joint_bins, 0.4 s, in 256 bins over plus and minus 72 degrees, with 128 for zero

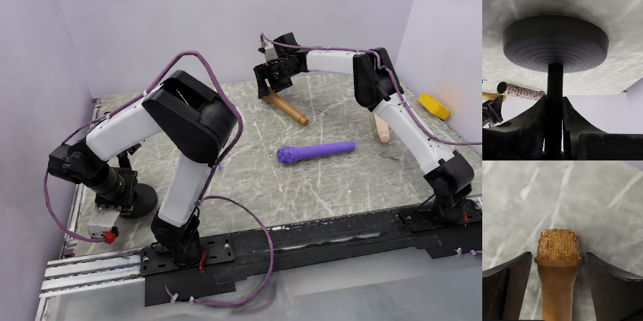R joints 25 155 138 -23 -1 0, 611 -19 32, 69 33 -64, 43 -90 0, 63. L joints 62 69 33 -48 28 -105, 189 424 64, 46 -13 -88, 26 97 0, 17. Camera -489 273 687, 75 -13 -65, -18 -98 -1

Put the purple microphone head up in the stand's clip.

134 120 127 108 131 118 186 128 128 128 128 128 128 0
